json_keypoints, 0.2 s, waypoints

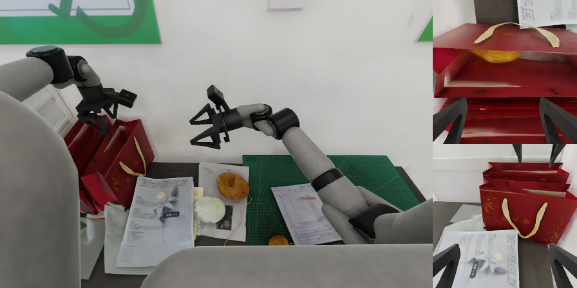R 511 126 282, -11 96 -26, 99 10 -5, 87. L 562 391 274, 0 0 -100, -100 6 0, 71. Base. Camera 62 58 685, 70 1 -71, 0 -100 -2
{"right": {"points": [524.3, 10.7, 313.4, 457.8, 120.3, 284.1, 564.3, 131.2, 279.3]}, "left": {"points": [562.2, 390.5, 393.5, 517.0, 393.9, 273.4, 607.9, 388.0, 273.6]}, "base": [0.0, 0.0, 0.000]}

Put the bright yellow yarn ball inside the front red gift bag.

{"right": {"points": [524.5, 10.6, 313.2, 457.7, 120.1, 283.9, 564.8, 131.0, 279.0]}, "left": {"points": [561.9, 389.8, 393.2, 515.7, 393.0, 273.2, 607.9, 387.1, 273.2]}, "base": [0.0, -0.2, 0.000]}
